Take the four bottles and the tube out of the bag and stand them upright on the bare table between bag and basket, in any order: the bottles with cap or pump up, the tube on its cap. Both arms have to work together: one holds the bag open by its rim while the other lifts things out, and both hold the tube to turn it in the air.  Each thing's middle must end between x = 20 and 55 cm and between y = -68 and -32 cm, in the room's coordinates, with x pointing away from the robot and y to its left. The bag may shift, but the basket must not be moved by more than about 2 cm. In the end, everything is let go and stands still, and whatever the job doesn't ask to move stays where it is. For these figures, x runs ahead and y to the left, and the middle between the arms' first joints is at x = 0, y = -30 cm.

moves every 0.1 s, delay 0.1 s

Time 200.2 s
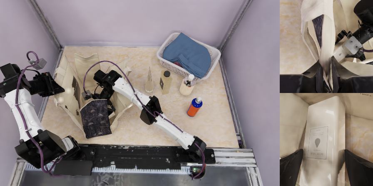C562 R441728340446559439451537579080 L405678356534568565591459496013

R498492502501502505490
R498492503502502505490
R498493503502502504490
R498493503503502504490
R498493504503502504490
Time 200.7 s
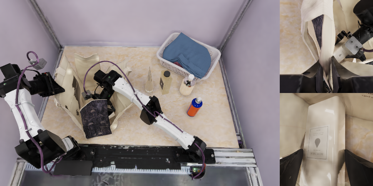C562 R441728340446557438450538578080 L405678356534567565591458495013

R498493504503502504490
R498493503503502504490
R498493503503502504490
R497493502503502504490
R497493502503501504490
R497493502503501504490
R498499503502500503490
R498506503502500503490
R498511503502500503490
R498514502502500503490
R498517502502500503490
R497516503501499501490
R498516502
R498516502
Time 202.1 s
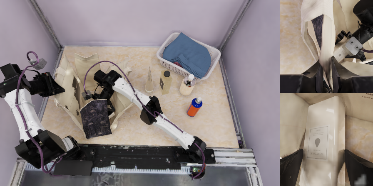C562 R441728340446557438449536578080 L405678356534567565591458495013

R498516502
R498516502
R499516502
R498516501
R498515501
R498511502
R498505503
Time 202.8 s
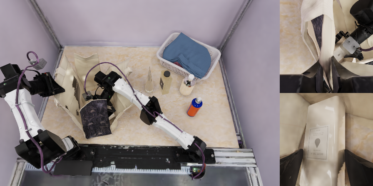C562 R441730339447556437449539577080 L405678356534567565591458495013

R498504504503500501490
R498504504503500501490
R498503504504500500490
R498503504504500500490
R499503505504500500490
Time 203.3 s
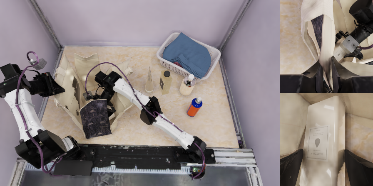C562 R441731339446555436449539576080 L405678356534567565591458495013

R499503505504501500490
R499503505504500500490
R499502505504500500490
R499502505504501500490
R499503505503501498490
R499502505501501495490
R499503505501501495490
R500504504501501495490
R502509502500500497490
R504513498498500498490
R506516495496499499490
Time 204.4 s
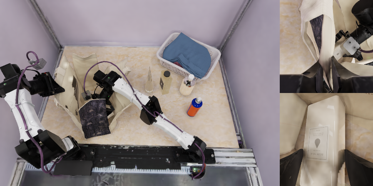C562 R439730342445558440448532579080 L405678356534567566591458496013

R506519493495497499490
R507519492494497498490
R508519491494498497490
R509520489491498496490
R509518489491499495490
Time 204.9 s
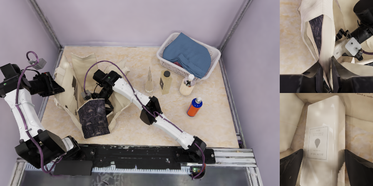C562 R438730343443559442446527580080 L405678356533567566591458496013

R509517489491499495490
R509516489492499495490
R509516489492499494490
R509515490493499494490
R509514491494499494490
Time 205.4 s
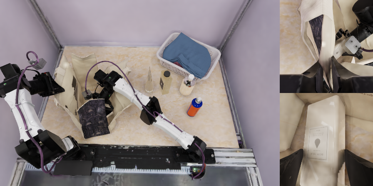C562 R438731343443556440445528579080 L405678356533567566591459496013

R509513493495499494490
R508512493496500494490
R508512493497500494490
R507511494497500494490
R507510494497500494490
